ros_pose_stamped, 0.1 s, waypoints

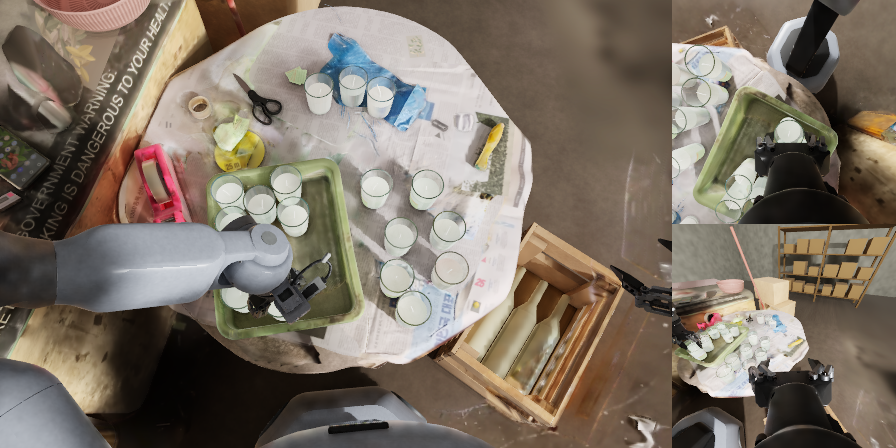R 306 -459 321, 77 28 -58, 37 -93 4, 90. L 336 108 90, 0 0 -100, -53 84 0, 70. Camera 130 19 1038, 35 -3 -94, -10 -100 0
right_pose: {position: {x: 0.3057, y: -0.4592, z: 0.3210}, orientation: {x: -0.871, y: -0.176, z: -0.454, w: 0.067}}
right_gripper: {position: 0.0898}
left_pose: {position: {x: 0.3364, y: 0.1083, z: 0.0899}, orientation: {x: 0.278, y: -0.960, z: -0.002, w: 0.001}}
left_gripper: {position: 0.0696}

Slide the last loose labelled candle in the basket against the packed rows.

left_pose: {position: {x: 0.3325, y: 0.1198, z: 0.0890}, orientation: {x: 0.280, y: -0.960, z: -0.002, w: 0.000}}
left_gripper: {position: 0.0524}
